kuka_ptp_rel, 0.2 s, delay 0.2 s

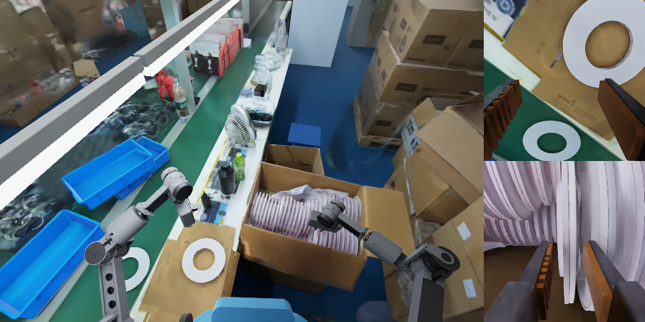R joints 0 57 -78 -98 -83 -119, 494 -328 40, 17 -1 -98, -26 -97 -4, 18. L joints -29 73 -62 -111 110 11, 424 267 228, 1 0 -100, -86 -51 -1, 48. Camera -43 10 1081, 69 4 -72, 3 -100 -2

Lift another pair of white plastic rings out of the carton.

R: PTP_REL {A1 -1.15, A2 0.14, A3 0.13, A4 -0.83, A5 0.75, A6 0.10}
R: GRIP(16.8)
L: GRIP(47.9)
